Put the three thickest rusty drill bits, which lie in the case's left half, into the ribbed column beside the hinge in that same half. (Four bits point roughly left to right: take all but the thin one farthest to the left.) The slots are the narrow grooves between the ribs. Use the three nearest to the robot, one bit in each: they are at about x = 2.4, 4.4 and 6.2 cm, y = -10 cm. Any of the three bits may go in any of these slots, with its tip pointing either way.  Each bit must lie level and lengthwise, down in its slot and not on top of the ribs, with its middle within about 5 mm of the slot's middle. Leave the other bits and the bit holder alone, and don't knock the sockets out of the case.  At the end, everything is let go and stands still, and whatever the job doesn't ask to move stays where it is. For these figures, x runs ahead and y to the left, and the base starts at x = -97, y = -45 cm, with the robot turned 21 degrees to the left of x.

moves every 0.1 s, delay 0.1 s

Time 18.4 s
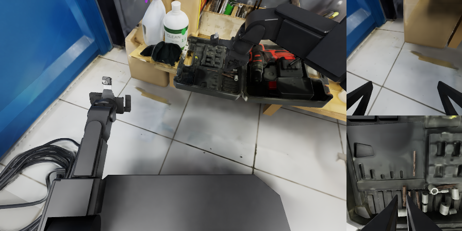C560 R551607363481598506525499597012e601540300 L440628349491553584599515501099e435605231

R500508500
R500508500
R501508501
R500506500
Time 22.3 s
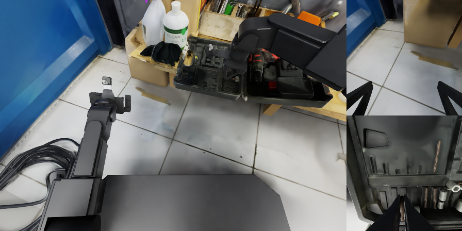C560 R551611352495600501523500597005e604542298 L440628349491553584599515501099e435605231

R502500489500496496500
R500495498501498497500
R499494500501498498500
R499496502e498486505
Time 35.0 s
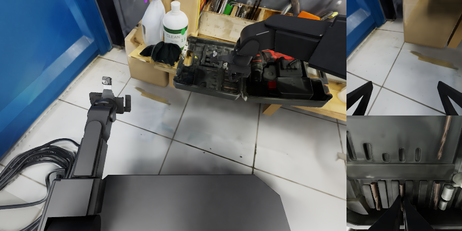C560 R559615356500600500520500598007e600534302 L440628349491553584599515501099e435605231

R500499500500500500505
hold
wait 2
R500496503
R500493506
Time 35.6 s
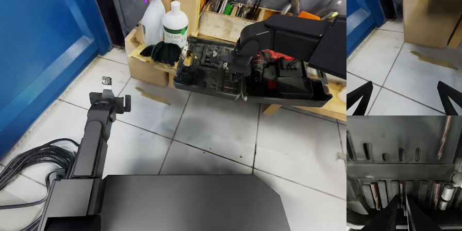C560 R559615356500600500519500598013e600533302 L440628349491553584599515501099e435605231

R500489506
R500484505
R500482507501499500500
R500484506501497500500
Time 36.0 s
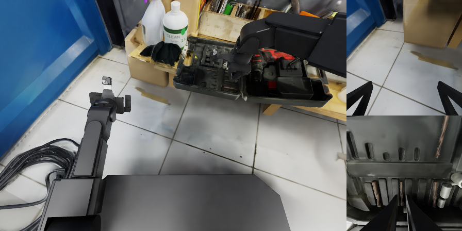C560 R558612357501600499518501598013e598532303 L440628349491553584599515501099e435605231

R498488513501496501500
R496490520501496501500
R499492519
R500494517502499500500
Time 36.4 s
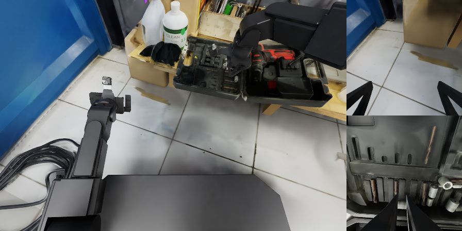C560 R556609361499600499513501599013e594531305 L440628349491553584599515501099e435605231

R502499515501497500500
R502499517501499500500
R499497515
R502496510
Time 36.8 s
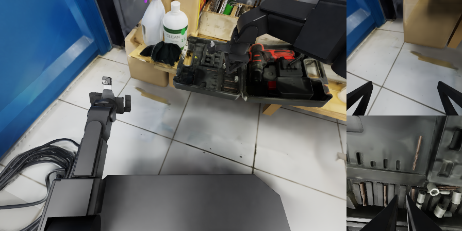C560 R555610365497600499509501600013e589530308 L440628349491553584599515501099e435605231

R505499507501500499500
R505502506501498499500
R502503506
R501501504
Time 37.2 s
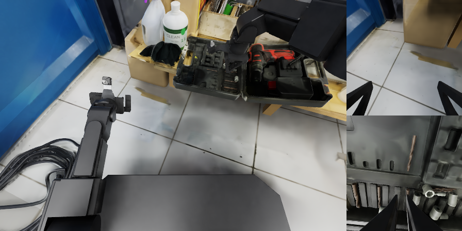C560 R555612367497600499507501600013e585530309 L440628349491553584599515501099e435605231

R502500503
R503501502
R502501502
hold
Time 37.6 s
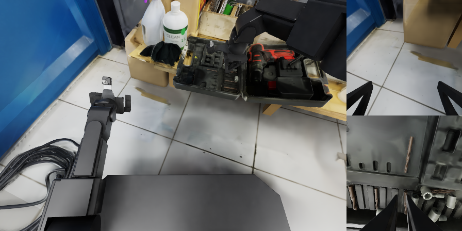C560 R555612368497600500508501600013e584530309 L440628349491553584599515501099e435605231

R502500500
R503500500
R502500500
R502500500
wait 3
R501502500
R501505500
R501508500
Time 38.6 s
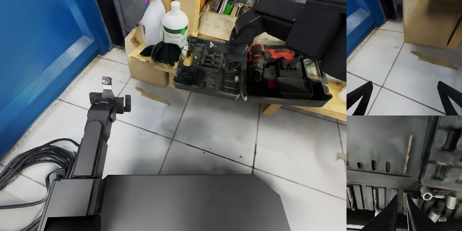C560 R556613368498600500507500600013e584530310 L440628349491553584599515501099e435605231

R500508500
R498506499
R497505499
R498504498
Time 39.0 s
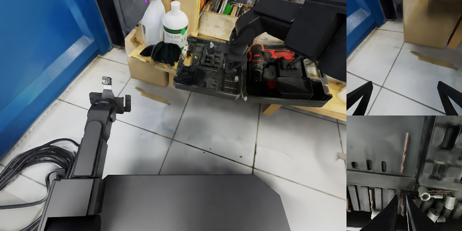C560 R556614369498600501507499600013e583530310 L440628349491553584599515501099e435605231

R499504498
R498504498
R499504498
R498504498
R498504498
R499504498
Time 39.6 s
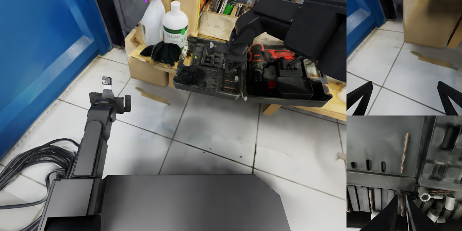C560 R556614369498600501507499600013e583531310 L440628349491553584599515501099e435605231

R499504497
R499503498
R500503498
hold
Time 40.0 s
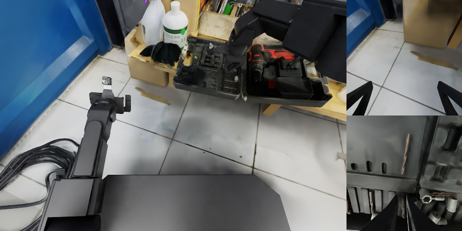C560 R556615368498600500507500600013e582531310 L440628349491553584599515501099e435605231

hold
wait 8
R501499500500499500495
R501499500500499500495
R501499499500499500495
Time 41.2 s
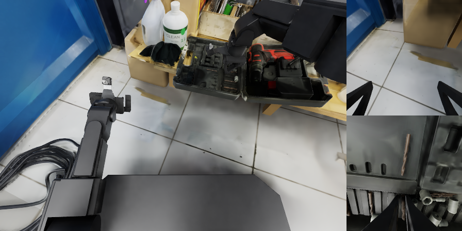C560 R556615368497600501507500600006e582531310 L440628349491553584599515501099e435605231

R501499500500499500495
R501499500500500500495
hold
hold
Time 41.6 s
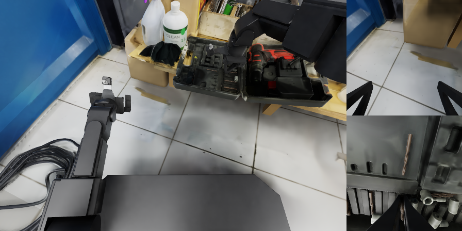C560 R556615368497600500507500600005e582531310 L440628349491553584599515501099e435605231

R501499500500500499505
R501496503
R501493506
R500487507
R500481508
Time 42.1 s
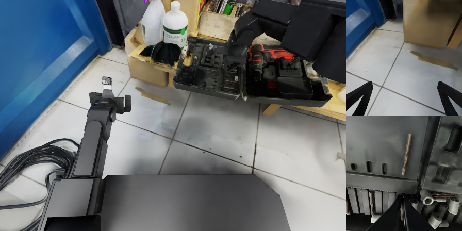C560 R556615368499600499507502600004e582531310 L440628349491553584599515501099e435605231

R500479506502501501500
R499477505502503501500
R496477491502504501500
R493479480503504501500
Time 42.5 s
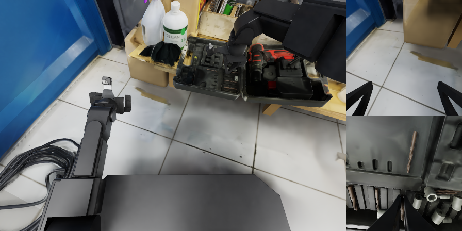C560 R556612366502600498513502599004e585531309 L440628349491553584599515501099e435605231

R493485481502499503500
R490493480501499502500
R489498480
R488498476500499503500
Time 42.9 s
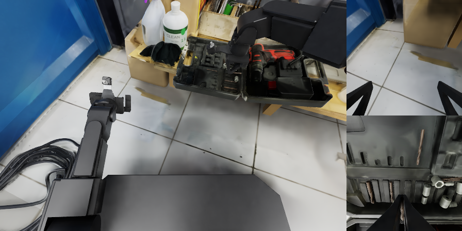C560 R554610357502600500516500599004e597531304 L440628349491553584599515501099e435605231

R493497484500501502500
R495499490501501501500
R496501495501502501500
R498501497
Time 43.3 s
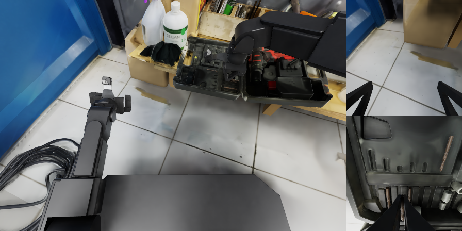C560 R553612353502600499518500598004e600533302 L440628349491553584599515501099e435605231

R500500500
R500500503
R500499503
R501500503
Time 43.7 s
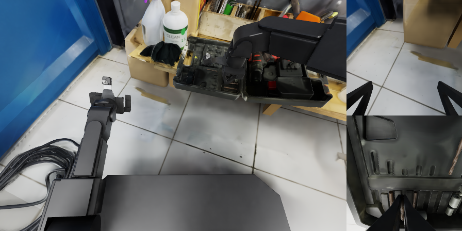C560 R553614352501600499518501598004e600534302 L440628349491553584599515501099e435605231

R500499504
R500500504
R501500505
R501498504
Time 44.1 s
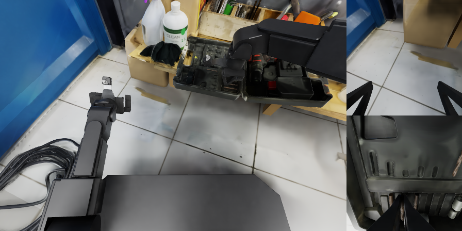C560 R553615352501600500518500598004e600535302 L440628349491553584599515501099e435605231

R501498504
R500498504
R500498504
R500497504
R500497504
R501498504
R500498503
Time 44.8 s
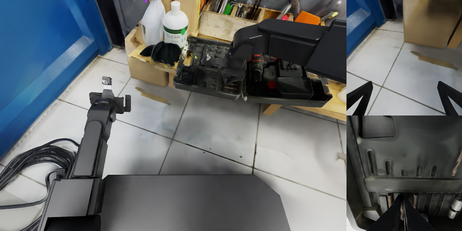C560 R553615353501600500518500598004e600535302 L440628349491553584599515501099e435605231

R500498501
R499498501
R499498500
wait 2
R498499500
R497499501
R498499501
R498499500
R499499500500500500514
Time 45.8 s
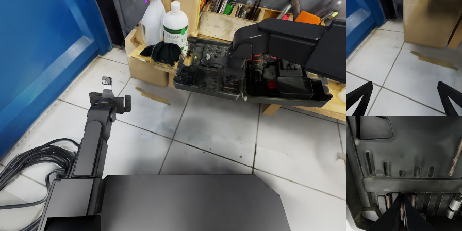C560 R553615353501600500519500598004e600535302 L440628349491553584599515501099e435605231

R498499500500500500508
R498499500
R498499500
hold
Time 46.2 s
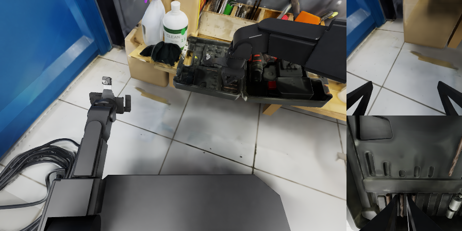C560 R553615353501600500519500598013e599535302 L440628349491553584599515501099e435605231

hold
R500496503
R500493506
R500487507
R501482506
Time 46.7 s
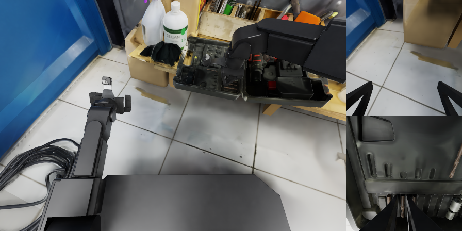C560 R552614353501600498518501598013e599534302 L440628349491553584599515501099e435605231

R502470506
R502462505
R502457501502500501512
R503457498502500501512
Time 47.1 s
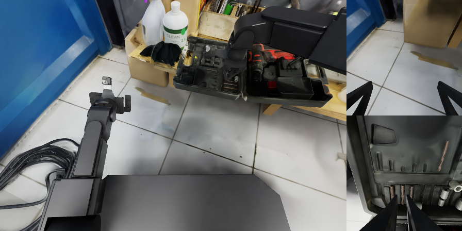C560 R552604353501600498519502598017e601529302 L440628349491553584599515501099e435605231

R503463496502500501519e512469496
R502470495502500501513e509468497
R506483497502498498507
R504495497
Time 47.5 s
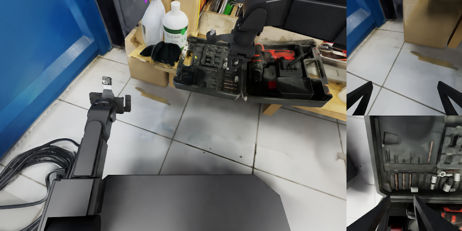C560 R551592352499600501519499598034e604521301 L440628349491553584599515501099e435605231

R504500498
R504500498
R504500498
R504500498
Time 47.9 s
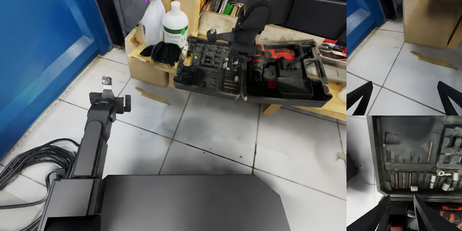C560 R551592352500600500519500598034e604520301 L440628349491553584599515501099e435605231

R504500499
R503499500
R501498500
hold
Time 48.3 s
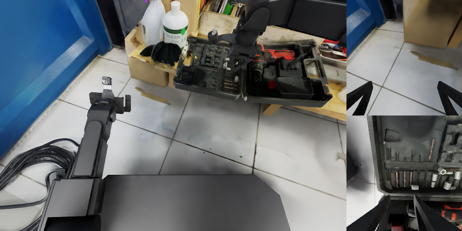C560 R552592351500600500519500598034e605520301 L440628349491553584599515501099e435605231

R500498501
R500498501
R500498501
hold
